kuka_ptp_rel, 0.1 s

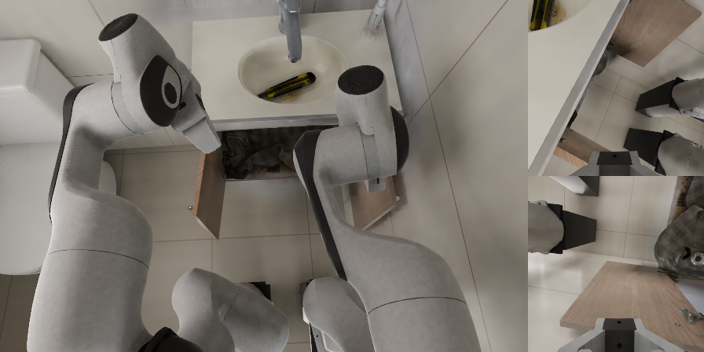R joints -6 -41 7 -150 -10 103 -50, 313 -174 476, -10 -26 -96, 99 10 -13, 0. L joints -29 -31 35 -129 -2 95 112, 382 172 533, -14 -33 -93, -90 -36 26, 0. Camera 29 56 1199, 33 0 -94, -5 -100 -2

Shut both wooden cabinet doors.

R: PTP_REL {A1 -0.94, A2 -0.20, A3 -1.01, A4 -1.15, A5 -1.18, A6 1.58, A7 0.19}
L: PTP_REL {A1 0.10, A2 -0.59, A3 -0.31, A4 -1.07, A5 1.41, A6 0.91, A7 1.27}
